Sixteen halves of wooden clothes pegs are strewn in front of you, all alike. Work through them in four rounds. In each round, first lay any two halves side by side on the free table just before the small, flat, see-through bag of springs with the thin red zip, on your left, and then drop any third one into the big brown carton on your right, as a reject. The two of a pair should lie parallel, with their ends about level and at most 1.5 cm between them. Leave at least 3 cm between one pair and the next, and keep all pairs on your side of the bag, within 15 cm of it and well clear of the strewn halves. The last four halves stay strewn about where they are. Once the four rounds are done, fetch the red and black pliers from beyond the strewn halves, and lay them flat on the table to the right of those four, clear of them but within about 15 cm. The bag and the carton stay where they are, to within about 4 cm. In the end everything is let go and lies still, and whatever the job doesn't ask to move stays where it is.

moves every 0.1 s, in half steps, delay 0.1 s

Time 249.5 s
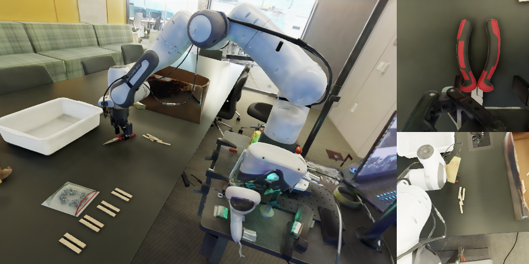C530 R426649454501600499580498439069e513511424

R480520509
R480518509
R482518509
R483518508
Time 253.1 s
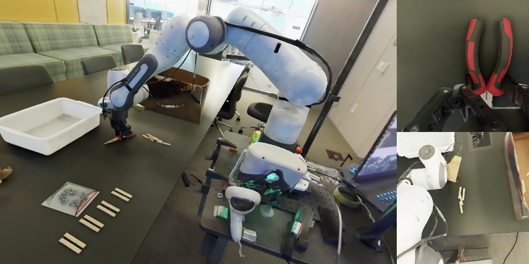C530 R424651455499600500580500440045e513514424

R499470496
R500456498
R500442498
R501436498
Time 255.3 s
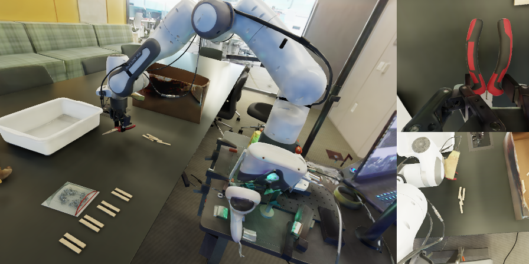C530 R424637455499600499580500440045e516503423

R540478521500546500490
R561478532502552500490
R576482541502556501490
R583486546505556503490
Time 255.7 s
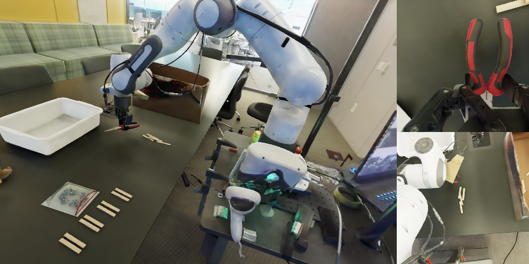C530 R429635458501600498567498426045e517500424

R585490545505558503490
R585492543505558503490
R582492542505558503490
R580492542505558505490
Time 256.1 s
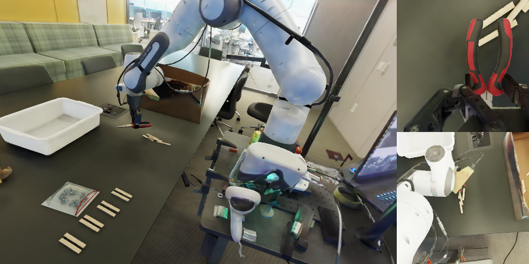C530 R442635464501600498545498411045e521493424

R578492543505558505490
R579492545505558505490
R579496545505558505490
R577498547505558505490
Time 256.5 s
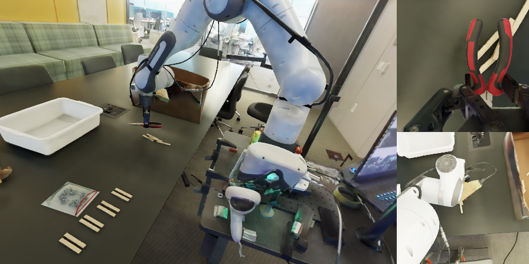C530 R454635470501600499519498402045e524488425

R575504547505558505490
R573510548505558505490
R569522547505558505490
R562530544505556503490
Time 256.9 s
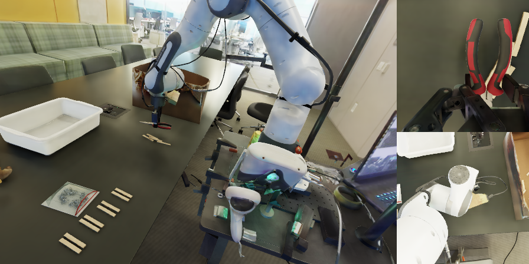C530 R467636476501600498492498400045e527486427

R542524535507542502490
R524532531507538502490
R511538526507534504490
R502542524507530504490
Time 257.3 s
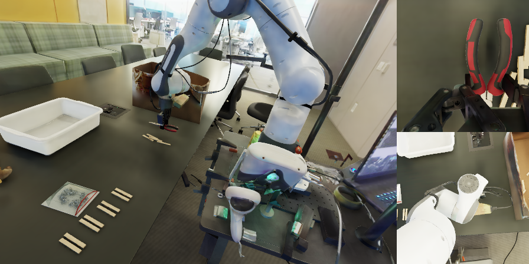C530 R475639479501600498471498404045e528486428

R500546525507522504490
R496544526509514502490
R490538527509510502490
R486534526507506504490
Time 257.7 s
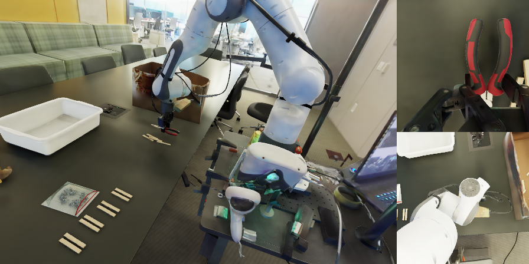C530 R478644479501600498463498407045e526489429

R482532527507506504490
R480528528507504504490
R480528526507504504490
R480528526507504504490
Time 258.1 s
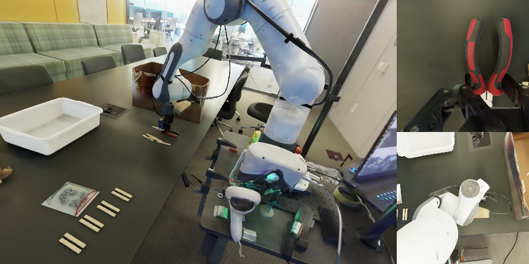C530 R478647480502600498462499407045e526491430

R480526526507504504490
R479526524507504504490
R479522524505504505490
R479518524505504505490
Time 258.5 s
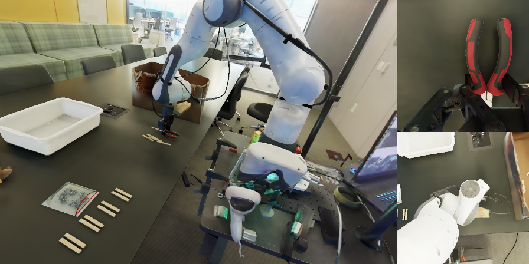C530 R478649480502600498462499407045e525492430

R479516524505506505490
R481514523505506505490
R481514523505504505490
R484514520505504505490
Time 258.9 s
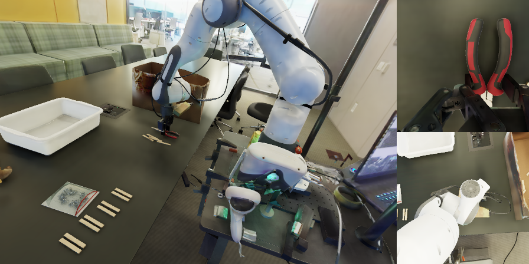C530 R477649481501600499462500408045e525493430

R489512513
R493508506
hold
hold
